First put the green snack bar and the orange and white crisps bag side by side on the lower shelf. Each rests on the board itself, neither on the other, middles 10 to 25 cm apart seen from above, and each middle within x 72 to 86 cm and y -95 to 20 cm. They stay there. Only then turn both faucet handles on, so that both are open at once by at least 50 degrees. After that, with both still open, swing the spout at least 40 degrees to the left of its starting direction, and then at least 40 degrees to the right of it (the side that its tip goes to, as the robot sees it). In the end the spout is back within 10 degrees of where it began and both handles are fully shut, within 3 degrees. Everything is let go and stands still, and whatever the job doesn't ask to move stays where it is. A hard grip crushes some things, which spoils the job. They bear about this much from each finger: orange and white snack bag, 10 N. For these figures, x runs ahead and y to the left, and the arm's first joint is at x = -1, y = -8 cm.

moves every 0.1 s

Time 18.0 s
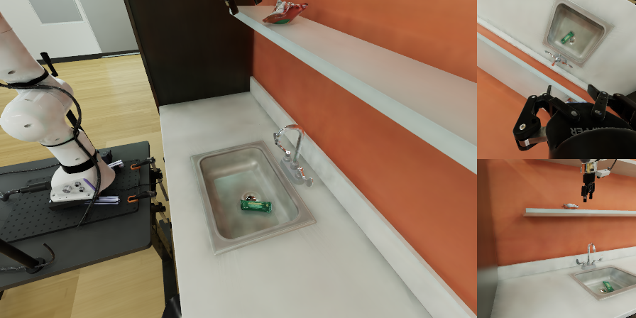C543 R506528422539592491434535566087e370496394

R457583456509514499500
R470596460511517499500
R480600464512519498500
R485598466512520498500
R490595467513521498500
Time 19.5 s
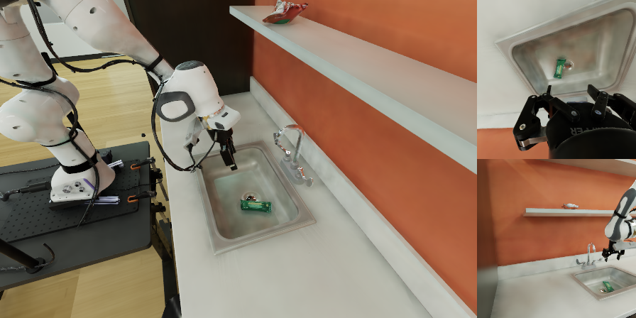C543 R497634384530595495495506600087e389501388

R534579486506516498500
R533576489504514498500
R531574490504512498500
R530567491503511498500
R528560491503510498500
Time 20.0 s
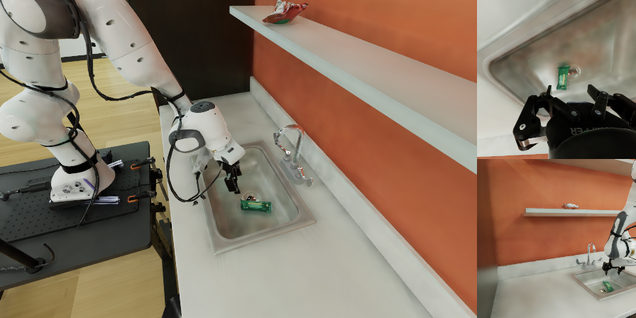C543 R501660381529596496508502600087e409514388

R526540494502508498500
R524523495501506497500
R521509497501504497500
R519502498501504497500
R517501498501504497500
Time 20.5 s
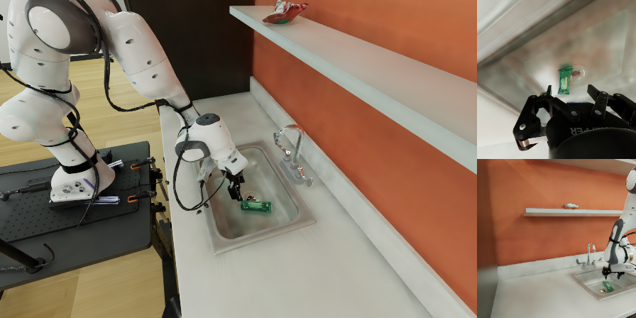C543 R503668380529596496511501599087e416521387

R515501498501504497500
R512503498501503498500
R508504499
R505503500
R502502500
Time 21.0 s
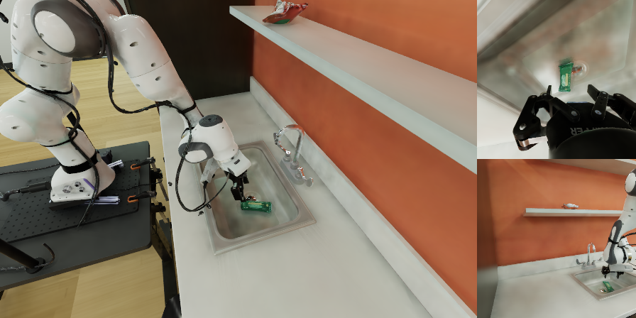C543 R507668379531595496514500599087e417522387

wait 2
R499498500
R499498500
R499498500
R498498500
R498498500
R498498500
R498498500
R498498500
R498498500
R498498500
R498498500
R498498500
R498499500
R498499500
R498500500
R498500500
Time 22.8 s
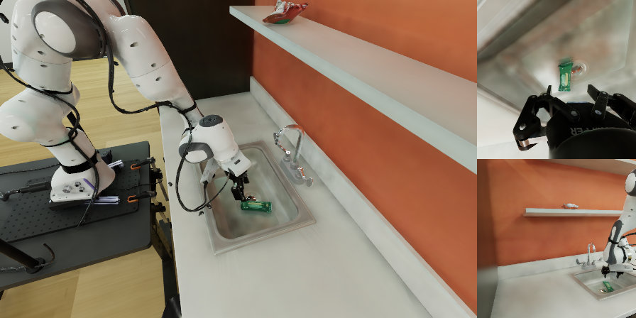C543 R507668379531595496514500599087e417523387

hold
R503513500
R508526500
R513538500
R519549499
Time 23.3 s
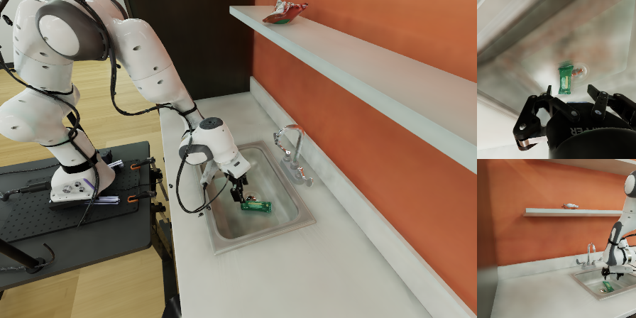C543 R506672380530595496514500599087e419525387

R523550499
R525548498
R523541498
R522535498
R520530499
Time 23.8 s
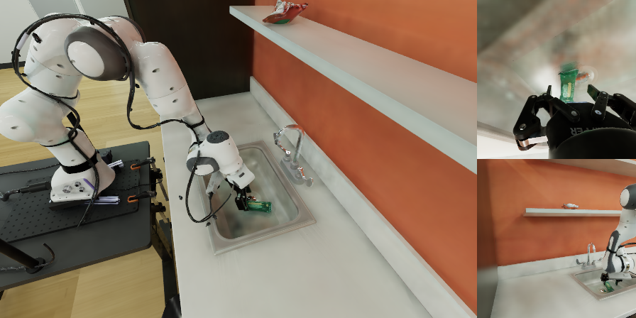C543 R510684379529596496514500599087e426535387

R518528499
R516522499500500498460
R513517499500500498460
R512513499500500498460
R510511500499500499460
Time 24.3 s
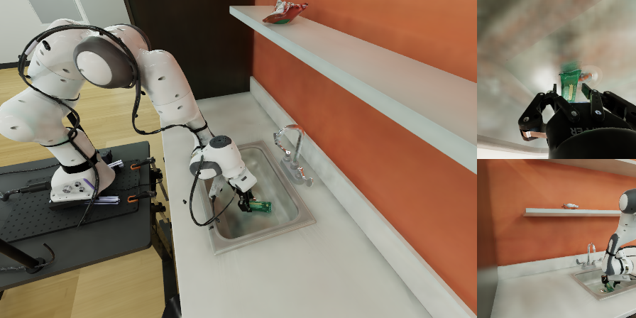C543 R512688379530595496514500599060e428539386

R509510500499500499460
R509511500499500499460
R507510500499500499460
R504509500499500500460
R501509500500500500460
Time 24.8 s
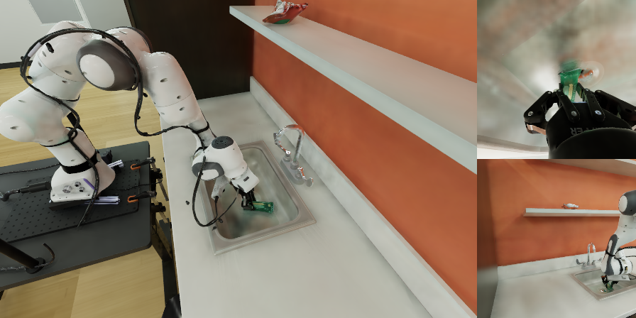C543 R515688379531595496514500599040e429540386

R498509500500500501460
R497509500
R496509500
R496509500
R495509500
R491496500
R487482501
R481466502
R476450502
R472436503
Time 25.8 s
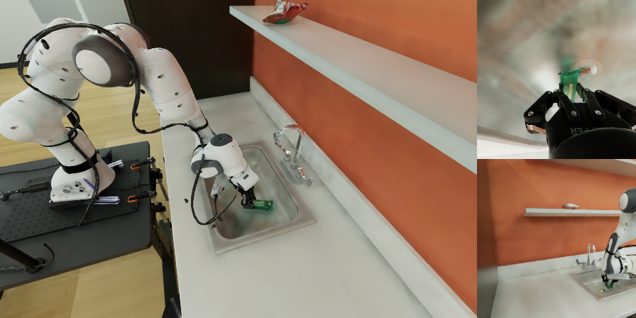C543 R514683379532595496514499599040e427537387

R468428503
R466432503
R465438503
R469456502499500503490
R473471501
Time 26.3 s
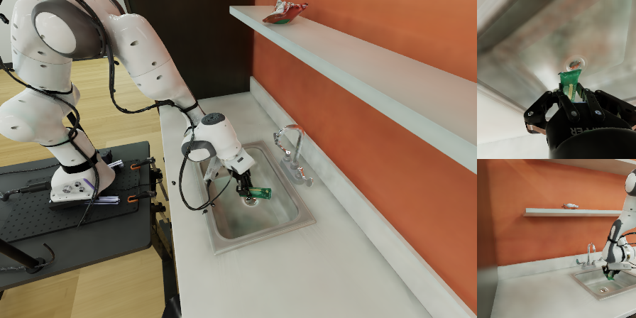C543 R510665380533594496514499599040e417522387

R477483500
R481489500
R484490499
R486489499
R489489499
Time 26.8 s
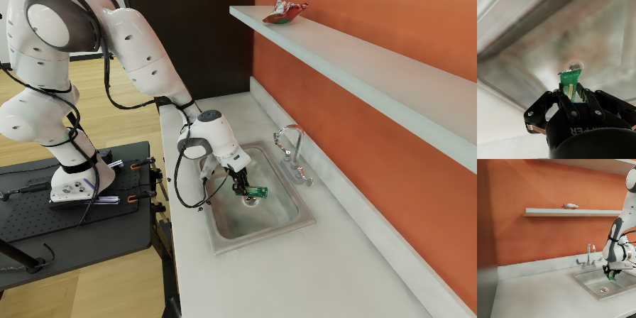C543 R507664380531595496513500599040e415520388

R492490500
R495493500
R498497500
hold
R502503500
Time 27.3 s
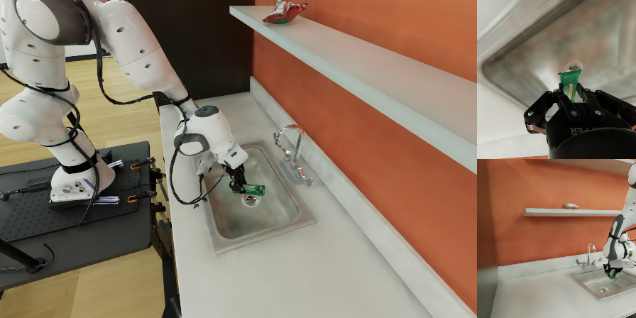C543 R504661380530595496514500599040e412517388

R502503500
R503503500
R503503500
R503503500
R503503500
R503503500
R503503499
R503502499
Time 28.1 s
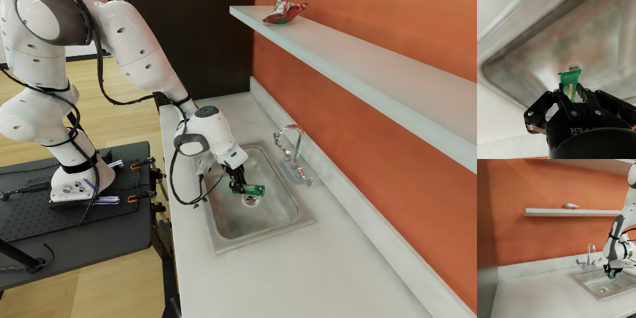C543 R504662380530595496514500599040e412517388

R504501499
R504501499
R503500500
hold
hold
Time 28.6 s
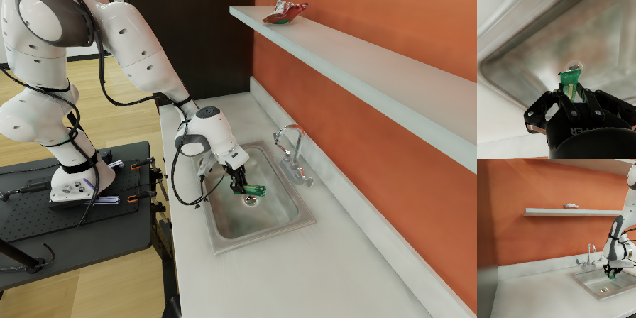C543 R505662380530595495514500599040e412517388

hold
R496482501500499499490
R492464502500498498490
R485437504501496497490
R476415506501495497490
R468399508501493498490
R464392508500492498490
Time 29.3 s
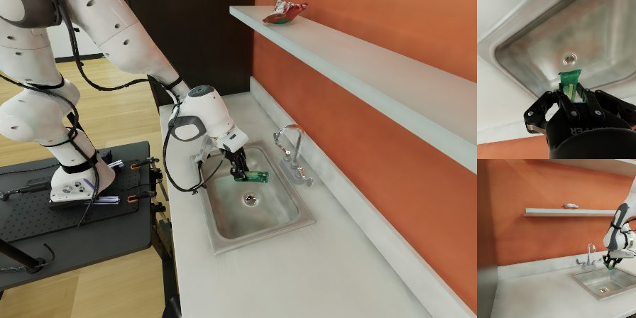C543 R506640382536593497510499599040e399507387

R466390511500491498490
R469392513500492498490
R476394517500491498490
R482396519500491497490
R488398519500491497490
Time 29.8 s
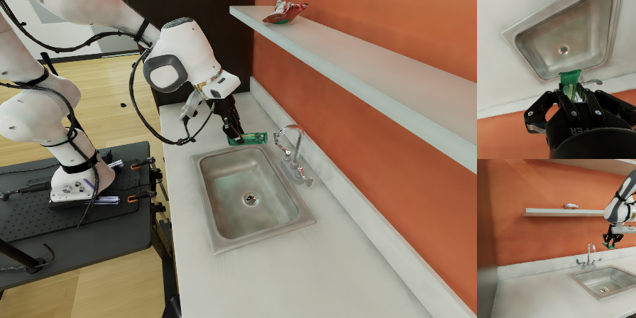C543 R502600386540591499502501600040e370496389

R493399520501491497490
R496400520501492497490
R498401520502492498490
R499402517502493499490
R500403516502493499490
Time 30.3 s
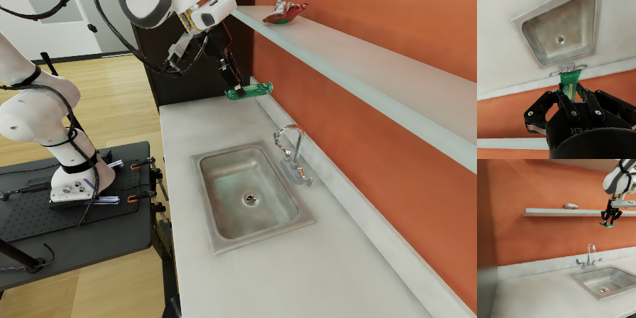C543 R503562390545589501496501600040e356494390

R502404513502494499490
R503405512502494500490
R519417517502494501490
R535429522502494501490
R558458528502494501490
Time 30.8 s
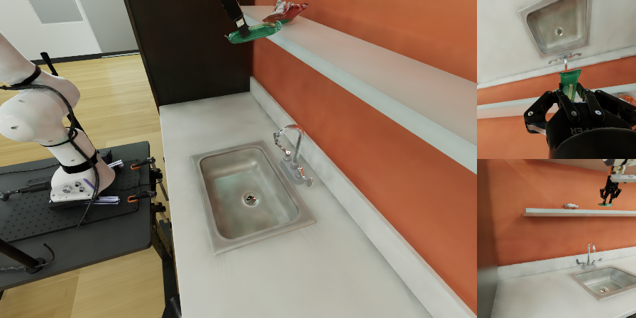C543 R507528393547588502494501600040e359495390

R575483532502495502490
R585501534501496503490
R589508534501497503490
R587507533501498502490
R584504531
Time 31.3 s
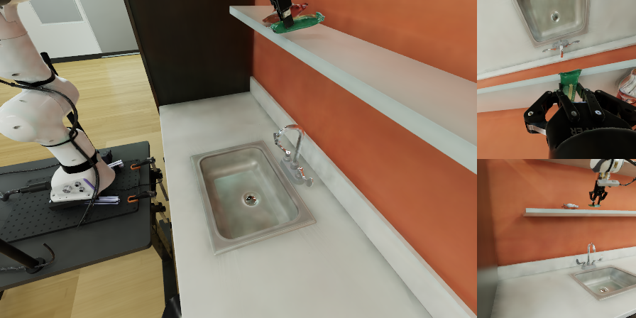C543 R534528403546589503491501600040e386500391

R566506525
R551509520
R534511514
R522511511
R511507509500498501526
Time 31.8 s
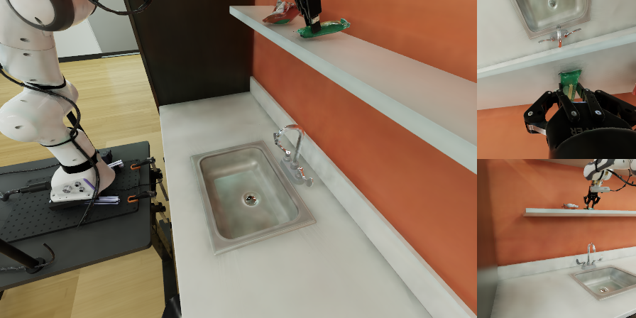C543 R550532407547588503492501600040e405511393

R505506508500498502526
R502506507500498502526
R501504507501498502519
R500502506501499501510
R499500506
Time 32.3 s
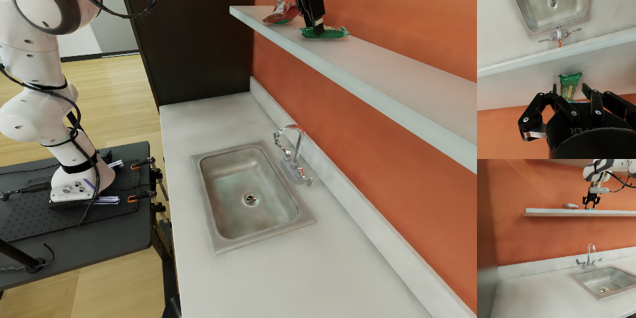C543 R551534408546589503491501600066e407512393

R499500506
R499500504
R500500502
hold
hold
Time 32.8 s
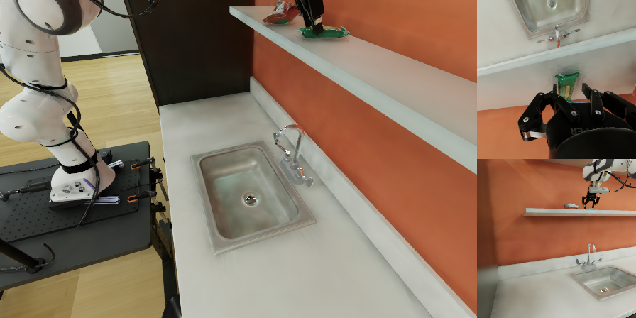C543 R551534409546589504491500600066e407512393

hold
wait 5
R494489499
R488477499
R473469498
R461465496
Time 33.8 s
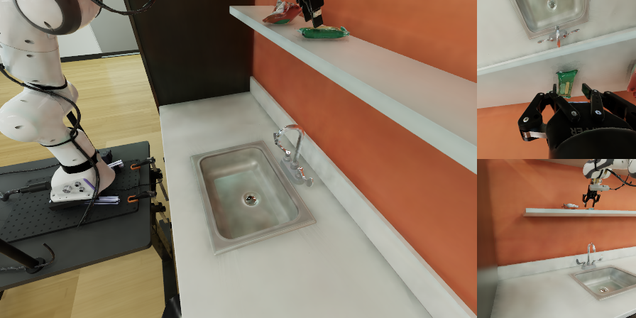C543 R549528408546589504491500600066e405511393

R438476493
R419490490
R404506487
R395517485
R401545487500499501460
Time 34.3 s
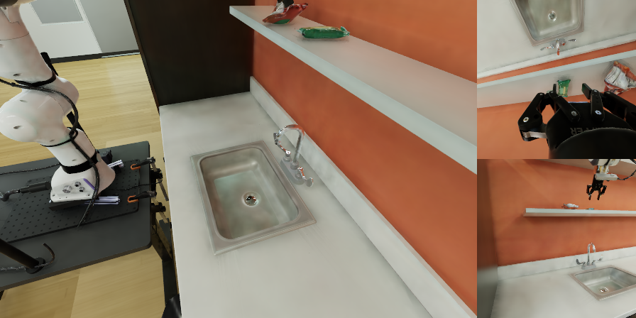C543 R527519406547588504492500600064e383499391

R409574490499498502460
R431604495499498503460
R450621498500499503460
R466619502500499501460
R474610505500499499466
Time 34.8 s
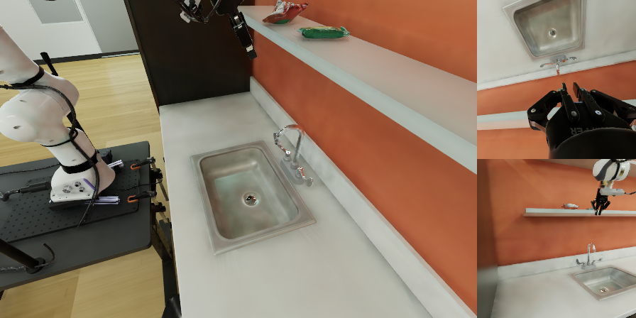C543 R510552406544590504491500600019e363494391

R481599512501499498476
R486592517501499497486
R496587524501500497495
R505585529
R514582533
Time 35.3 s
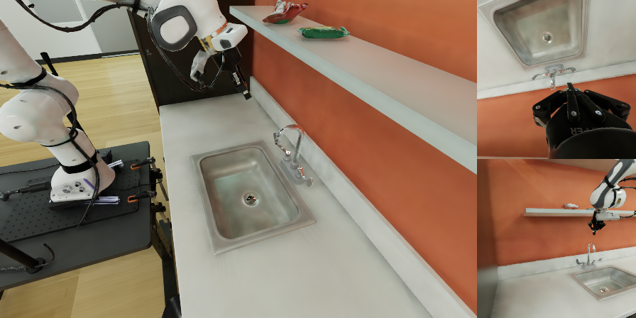C543 R509585414544589505490500599000e370496392

R520579537
R524577538500499497500
R526575539
R524563534
R523552529
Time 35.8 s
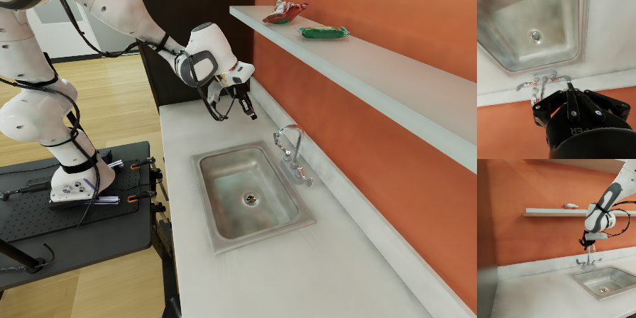C543 R516613428545589505489500599000e390502395

R517531517
R512514509
R506503502
R503497500
R500497499
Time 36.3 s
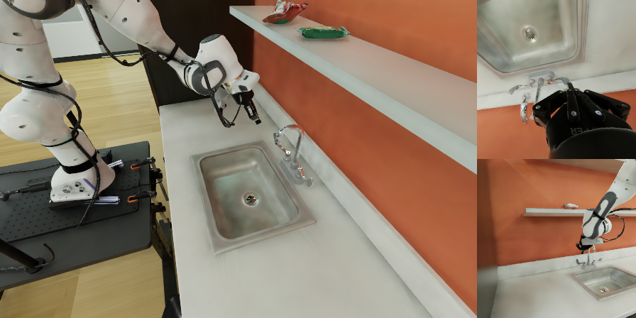C543 R520620431545589505490499599000e397506396

R498498500
R497499500
R497500500
R496500499
R496501498
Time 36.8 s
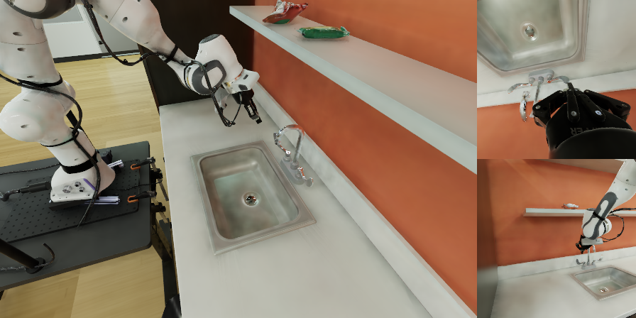C543 R521619431547588505489500599000e397506397

R496501498
R496500499
R497498499
R498497500
R498497500
